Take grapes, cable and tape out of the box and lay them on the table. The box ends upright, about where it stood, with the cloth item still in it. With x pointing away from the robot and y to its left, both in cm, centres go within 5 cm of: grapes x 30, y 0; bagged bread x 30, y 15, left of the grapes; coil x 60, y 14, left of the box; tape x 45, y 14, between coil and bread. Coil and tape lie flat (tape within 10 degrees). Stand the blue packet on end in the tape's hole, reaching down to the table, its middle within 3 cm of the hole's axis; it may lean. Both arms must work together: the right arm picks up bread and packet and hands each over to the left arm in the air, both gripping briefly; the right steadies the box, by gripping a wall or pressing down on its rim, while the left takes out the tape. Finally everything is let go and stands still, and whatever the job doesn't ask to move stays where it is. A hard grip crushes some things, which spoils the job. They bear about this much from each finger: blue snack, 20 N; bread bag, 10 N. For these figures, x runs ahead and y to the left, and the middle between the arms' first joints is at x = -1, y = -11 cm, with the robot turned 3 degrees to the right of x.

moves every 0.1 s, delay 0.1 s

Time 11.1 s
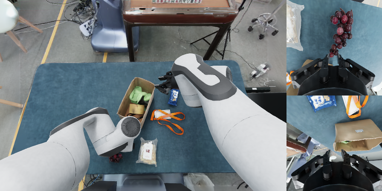C568 R518664336439572533453500412040e549555217 L468704279477597508403477500025e440553217

R497503508501501502500 L500507501
R496502507 L500506500
R496502507501501502500 L500507500
R497502506 L500506501
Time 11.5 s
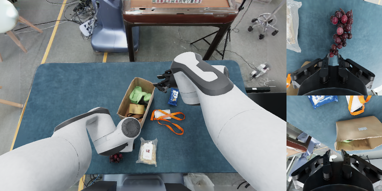C568 R517665339438571534452500412040e548557220 L468707279477597508403477500025e440555219

R499502503 L500503501
hold
L500500501500500501535
L500499501500500501535
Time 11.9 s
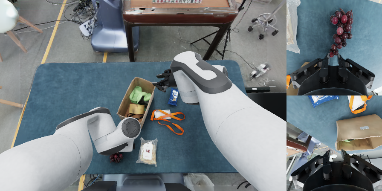C568 R516665340438570535451500413040e548557221 L468708279477597508403477500025e440555221

L500499500500500500535
L500500499500500500527
L500500499500500500518
L500500500500500500509
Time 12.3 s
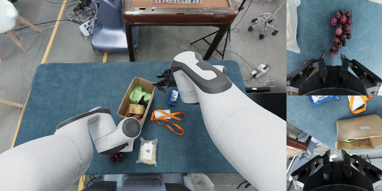C568 R516665340438570535451500413040e548557221 L468708279476597508403476500056e440555221

hold
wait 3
R495509503 L500489499500498500500
R490517506 L500478499501496499500
R488522507 L500466498501494499500
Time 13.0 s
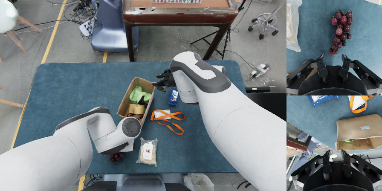C568 R515667341437570535451500413040e548558222 L468706279477597508403477497060e440554218

R490518507 L499464496500493499500
R492512506 L500468495499494499500
R492511505 L500468496499494498500
R492511504 L499467496500494498500
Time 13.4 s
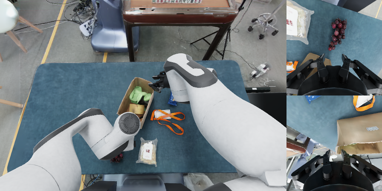C568 R511674343437570535451500413040e546562228 L469692279478597507403479488060e437550203

R493510504 L500464496500494498500
R494509504 L500464497500493499500
R494510504 L501465497499492498500
R493510503 L500465500500492498500
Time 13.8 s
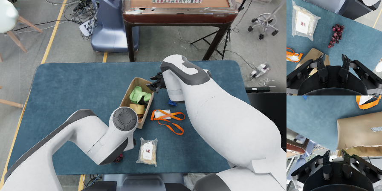C568 R508679345437570535451500413040e545564231 L469677278479598505404481478060e434548190

R496505502 L503468505500489497500
L505473510500484497500
R501498500500500501460 L507487518499482496500
R501498499500500501460 L507499521499483496500
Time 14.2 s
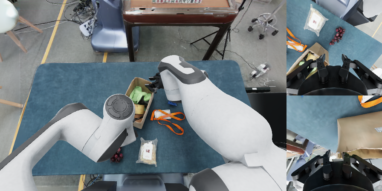C568 R507681345438570535451500413040e544566233 L470665279483598503408485462060e431548184

R501498499500499500463 L508506523500483496500
R501499499500500500473 L510505523501483496500
R500499499499500500484 L510502523500483496500
R501500500500500500493 L509503523500483496500
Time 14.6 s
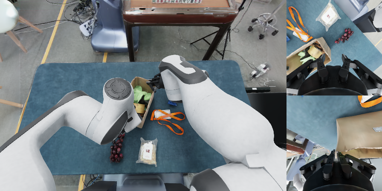C568 R507680345437569535451499413007e544565233 L474665289489599499422491438060e434548195

R501501500500499499494 L508504524500482496500
R501501500500500499494 L508504523500482496500
R501501500500500499494 L509504522500483496500
L509503523500483496500
